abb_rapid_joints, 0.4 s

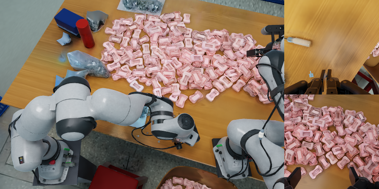R joints -5 -63 -6 -159 -1 123 -10, 348 -530 407, 47 1 -88, 1 -100 0, 90. L joints -76 36 -10 -105 12 139 -17, 53 -168 43, 3 0 -100, -97 -22 -2, 8. Camera -227 12 1225, 43 -1 -90, -3 -100 0
T_ROB_R: MoveAbsJ [-5.1,-63.1,-5.9,-158.8,-0.6,122.9,-9.9], vmax, fine, tool0;
T_ROB_R: g_MoveTo 89.6;
T_ROB_L: MoveAbsJ [-76.1,35.8,-10.5,-104.9,11.8,139.1,-16.6], vmax, fine, tool0;
T_ROB_L: g_MoveTo 7.5;

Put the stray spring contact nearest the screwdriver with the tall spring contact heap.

T_ROB_L: MoveAbsJ [-70.3,24.1,-11.3,-121.5,8.0,144.2,-14.7], vmax, fine, tool0;
T_ROB_L: g_MoveTo 0.0;
